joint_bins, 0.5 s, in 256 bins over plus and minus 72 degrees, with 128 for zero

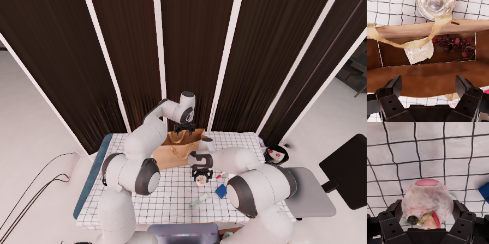R joints 8 9 8 -137 8 127 -29, 390 -105 93, -35 3 -94, -9 -100 0, 67. L joints 2 21 -28 -88 12 105 -81, 613 20 313, -2 4 -100, 14 -99 -4, 72. Camera -77 41 1129, 70 -1 -71, 1 -100 3

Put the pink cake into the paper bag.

131 112 132 142 127 108 130 81 143 84 133 80 107 139 174 232
